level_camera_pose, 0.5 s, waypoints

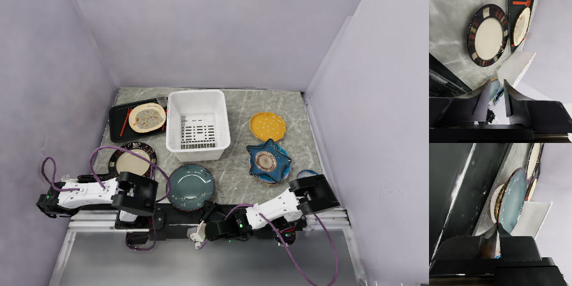R -13 887 221, -66 60 46, -42 -80 43, 5. L -384 796 301, 7 62 78, 4 -78 62, 32. Camera 959, 2 86 51, 100 -3 0
R497722305434560546458420543005 L404699325507562578504422562032

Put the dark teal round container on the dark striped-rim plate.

R495715306431552550467416543000 L404699325507562578504422562031
